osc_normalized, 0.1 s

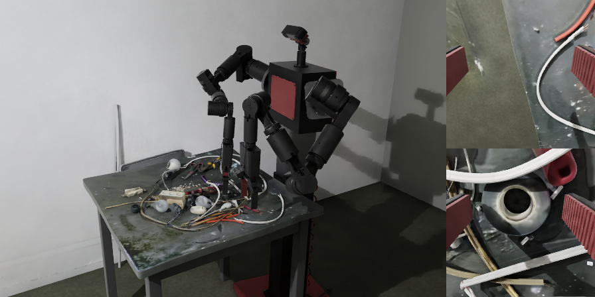R 341 123 31, 7 1 -100, -34 -94 -4, 78. L 372 453 132, -1 -3 -100, -3 -100 3, 86. Camera 939 1739 850, -32 -88 -34, -94 34 0

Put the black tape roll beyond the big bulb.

[0.002, 0.001, -0.007, 0.000, 0.000, 0.000, -0.87, 0.000, 0.000, 0.000, 0.000, 0.000, 0.000, -1.00]
